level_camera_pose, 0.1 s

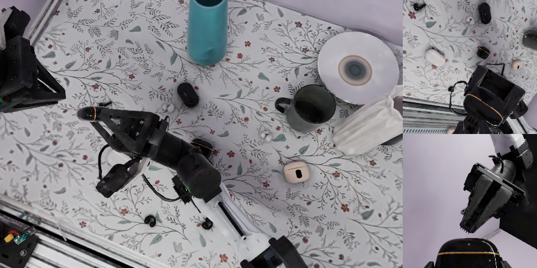R -156 495 168, -73 -63 25, 60 -77 -21, 54. L -210 443 184, 43 90 7, 88 -44 18, 12. Camera 757, 0 96 27, 100 0 0
R461624292427437525560423479054 L448611296543590507588456518012

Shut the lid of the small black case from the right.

R461624292427437526560422480049 L448611296543590507588456518016
